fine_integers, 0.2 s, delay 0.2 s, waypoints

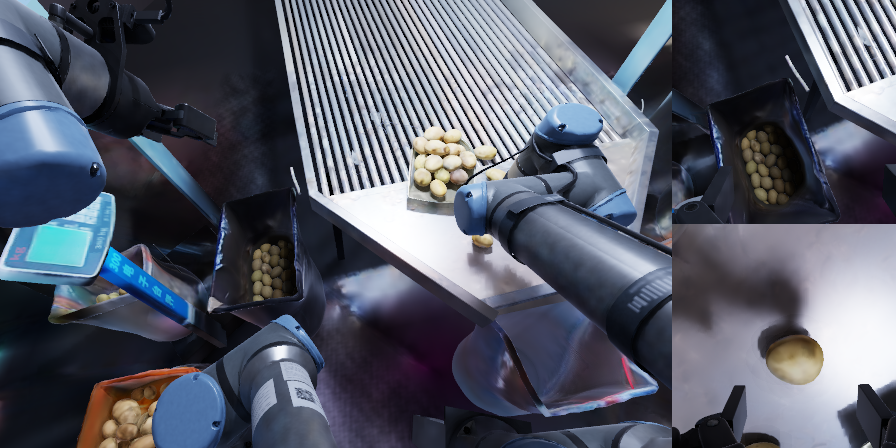R 470 -261 97, 1 0 -100, 45 89 0, 68. L 370 306 418, 46 -2 -89, -1 -100 2, 87. Camera 67 -1 755, 47 14 -87, 16 -98 -7
47032,-26079,9700,7191,30530,46,6802,37024,30623,41793,30305,-1,7421,8741

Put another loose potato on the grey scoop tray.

46835,-26112,2300,7235,30569,-1,6759,37025,30623,41792,30305,-1,7420,8754
